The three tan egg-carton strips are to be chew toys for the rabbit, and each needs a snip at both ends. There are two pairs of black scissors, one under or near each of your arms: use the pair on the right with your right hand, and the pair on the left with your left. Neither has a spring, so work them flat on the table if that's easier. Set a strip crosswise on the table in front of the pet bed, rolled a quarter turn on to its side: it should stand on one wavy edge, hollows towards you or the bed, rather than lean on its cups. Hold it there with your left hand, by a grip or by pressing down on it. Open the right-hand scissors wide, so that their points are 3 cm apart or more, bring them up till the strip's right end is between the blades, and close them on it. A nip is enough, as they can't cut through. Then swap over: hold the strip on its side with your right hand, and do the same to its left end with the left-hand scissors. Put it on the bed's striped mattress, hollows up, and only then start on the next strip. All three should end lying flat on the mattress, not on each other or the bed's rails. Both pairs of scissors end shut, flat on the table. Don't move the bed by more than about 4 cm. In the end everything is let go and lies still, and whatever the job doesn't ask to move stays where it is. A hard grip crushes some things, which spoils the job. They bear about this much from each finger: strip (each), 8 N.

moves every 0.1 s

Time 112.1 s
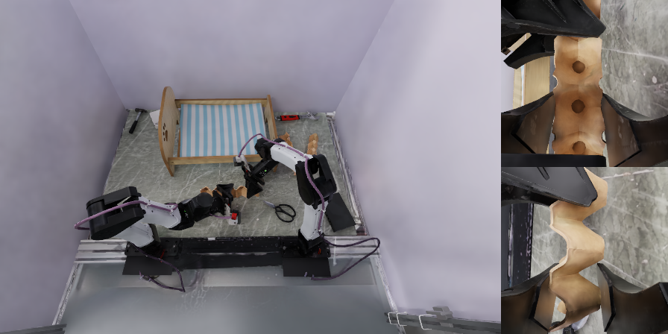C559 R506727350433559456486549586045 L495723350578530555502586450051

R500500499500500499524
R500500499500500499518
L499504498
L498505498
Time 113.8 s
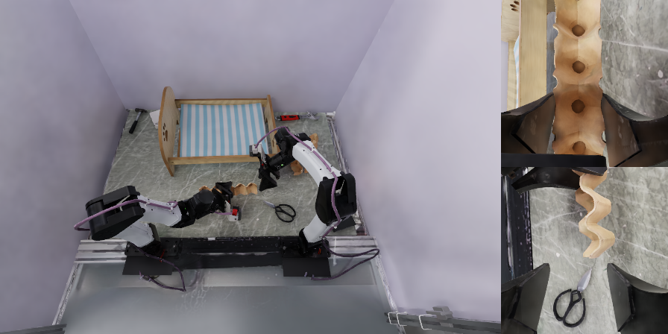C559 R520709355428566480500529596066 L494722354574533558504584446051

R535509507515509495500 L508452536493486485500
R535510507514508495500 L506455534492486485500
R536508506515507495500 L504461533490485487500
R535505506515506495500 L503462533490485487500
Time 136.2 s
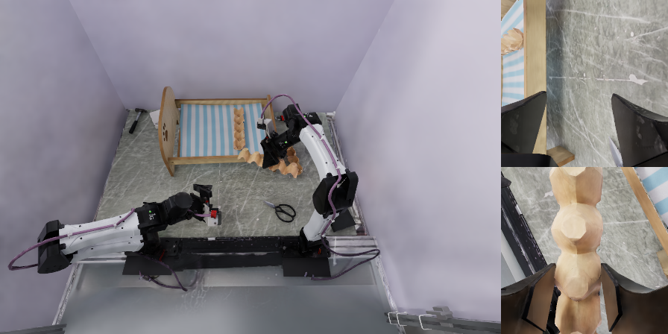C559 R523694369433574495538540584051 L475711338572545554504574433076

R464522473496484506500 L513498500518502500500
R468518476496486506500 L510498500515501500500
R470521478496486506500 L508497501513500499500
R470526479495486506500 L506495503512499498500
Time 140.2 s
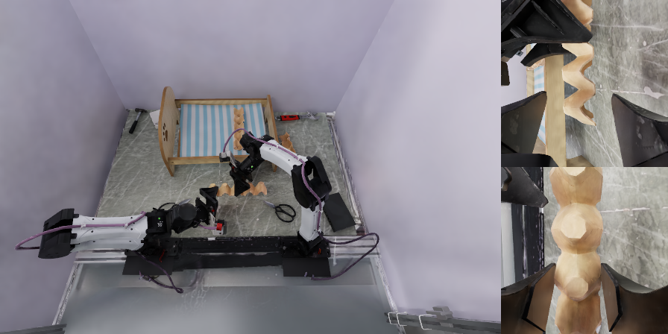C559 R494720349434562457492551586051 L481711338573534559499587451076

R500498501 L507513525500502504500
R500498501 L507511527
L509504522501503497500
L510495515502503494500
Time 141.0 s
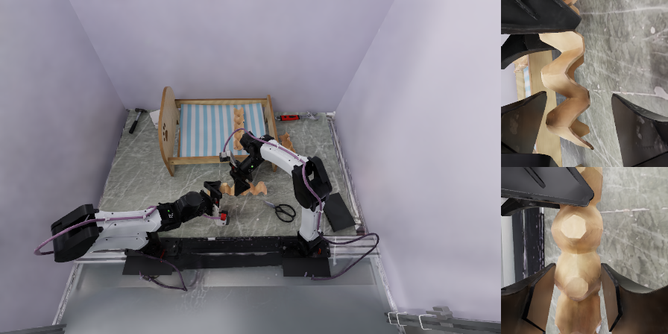C559 R494719349434562457492551586051 L481720348571540558493586449076

L505497512502501496500
L504497512502501496500
L503496512502501496500
L503495509502501496500
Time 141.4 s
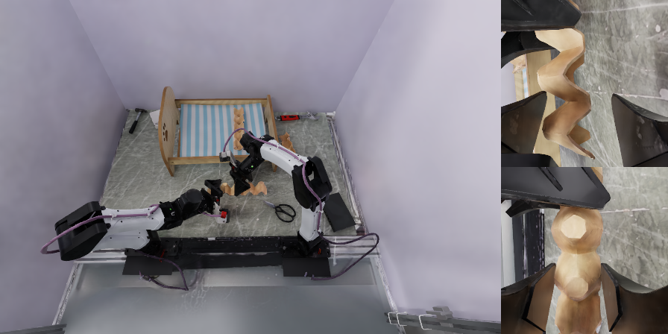C559 R494719349434562457492551586051 L482721350572540557493586449076

L503494507502500497500
L504494504502500497500
L503494504501500497500
L502494505501500497500
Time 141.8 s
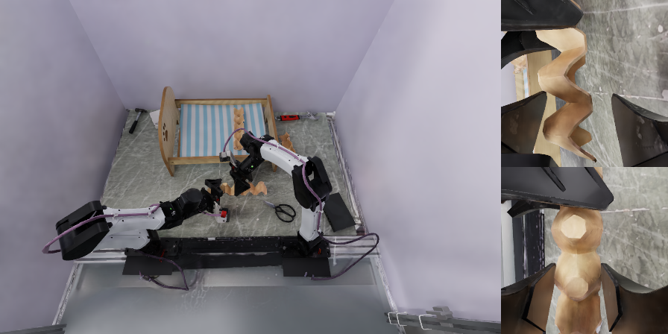C559 R494719349434562457492551586051 L482721350572539557494586449076

L502494505501500497500
L502494504
L502495503
L501496502
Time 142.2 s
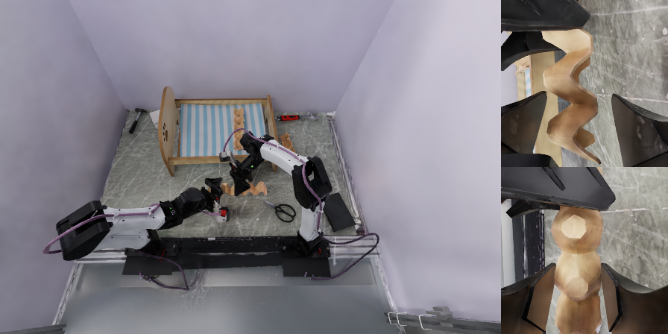C559 R494719349434562457492551586051 L482720351573537557495586450076

L501498501
hold
hold
hold
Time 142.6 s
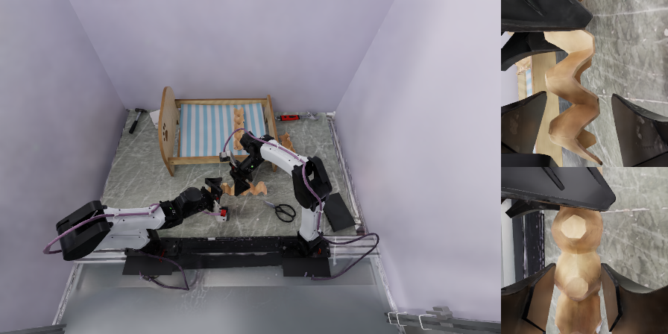C559 R494719349434562457492551586051 L482720351573537557496586450076

hold
L501497501
L501495502
L501495502
L501495502
L501495501
L501495501
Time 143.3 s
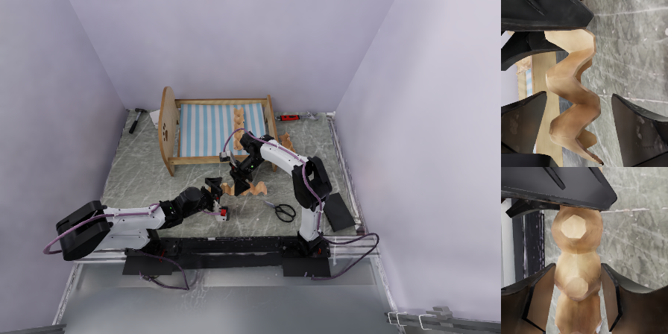C559 R494719349434562457492551586051 L482720352573537557496586450076

L501496501500500500465
L501497501500500500465
L500499500500500500475
hold
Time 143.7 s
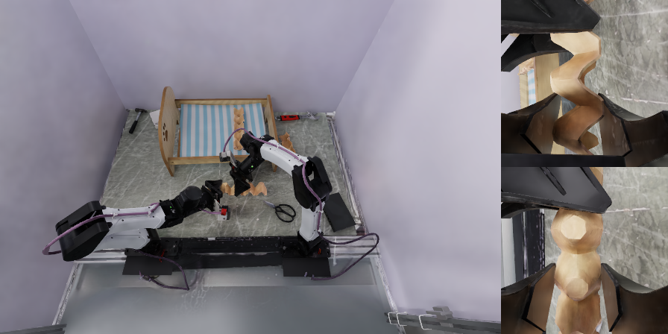C559 R494719349434562457492551586051 L483718352573537557496587450043

hold
hold
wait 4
R500500500500500500520
R500500500500500500520
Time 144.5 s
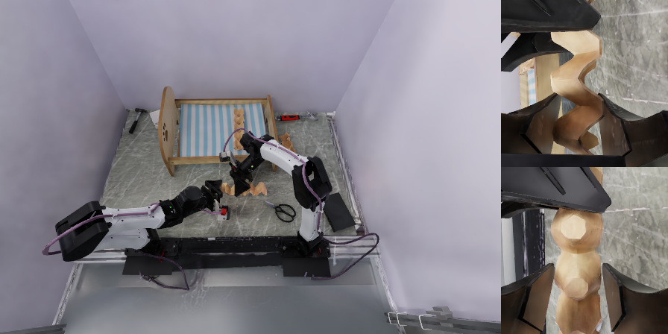C559 R494719349434562457493551586062 L483718352573537557496587450043

R500500500500500500515
hold
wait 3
R499489506
R498478513
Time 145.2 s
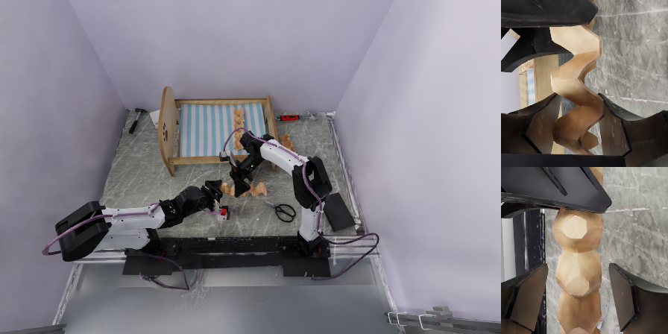C559 R493717350434562458492550586070 L483718352573537557496586450043

R499467519
R502467520
R508481513495499497500
R524494506494499496500 L499502500497499500500
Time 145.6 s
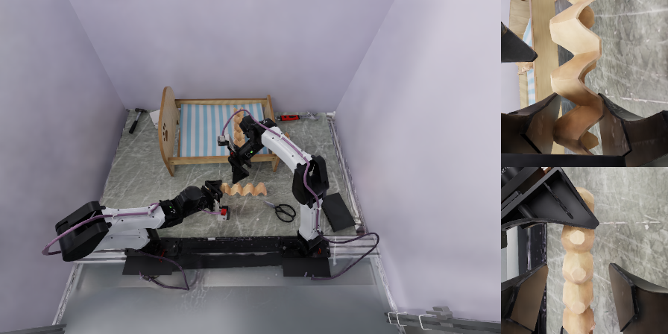C559 R491704358432562462492546589070 L483718352573537557496586450043

R538502500494500496500 L498504500494499500500
R545504499496500496500 L498506500492499500500
R546510494501503497462 L497507500487498500500
R546516485505505497462 L499507499484498499500
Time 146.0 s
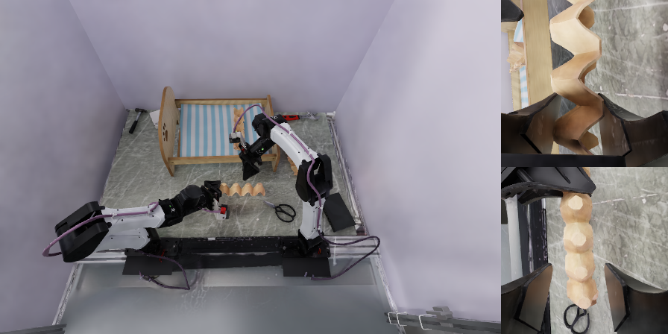C559 R504705359433563462497549587047 L481720352572541556495583445043

R545518478508507497473 L499508498482498499500
R540517484514509499500 L498511496479498499500
R537521490517511499500 L497515494477498500500
R533525492515511499500 L497515494478498500500
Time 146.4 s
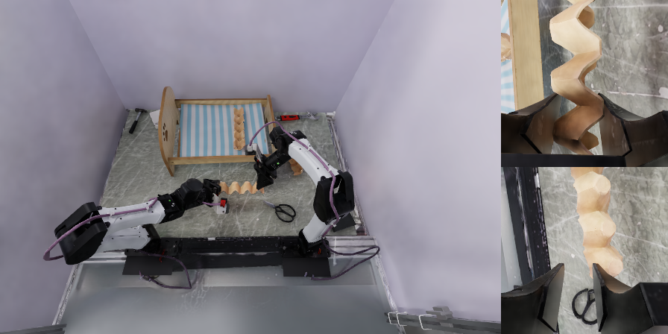C559 R516708351431567473505542591033 L480721353571547552498576435043

R532528493514512498500 L497517493477499500500
R532529493514513498500 L497519492476499501500
R531528493513513497500 L497518492476499501500
R532527492513514497500 L498517491476499500500
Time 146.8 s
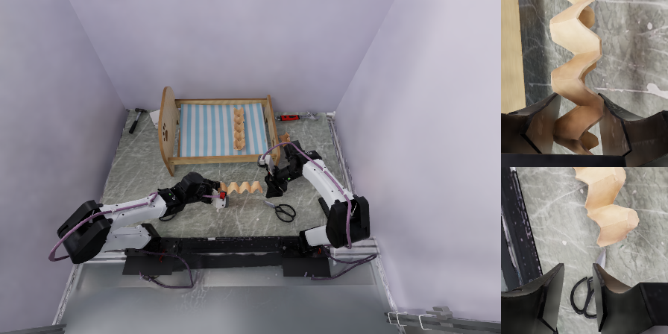C559 R527715346430571490517530594033 L479725353570556545500563422043

R533526493514514497500 L498517491475499500500
R532528492512513497500 L497517490476499500500
R533528490512514497500 L497517490476499500500
R532528490512513497500 L498516489476499500500
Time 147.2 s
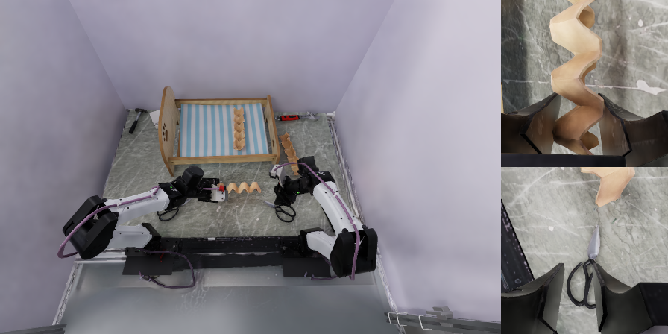C559 R537720342432572510531516594033 L478728353569563536502548412043

R532528490511512497500 L498515489477499500500
R521521494507507497500 L499511489482500500500
R517519496506504497500 L499513489483500500500
R515519495505503497500 L499515489483500500500
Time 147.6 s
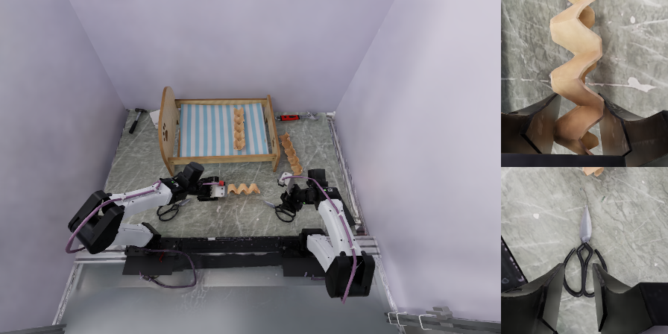C559 R545724340435572526543506590033 L477731353568568527504533406043

R517522492504504498500 L499516491483499500500
R514517493504503498500 L500513491485499500500
R507514494 L501511491489500499500
R501513494 L502510492491501499500
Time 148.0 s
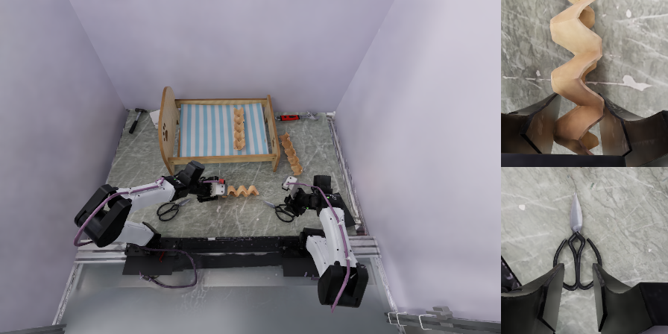C559 R549726339438571534548499588033 L476735352567571522505525403043

R500513494497497500500 L502511493493501499500
R500513494497498500500 L502512494494500499500
R499513494497498500500 L502513494495500499500
R499510495 L501514493494500500500
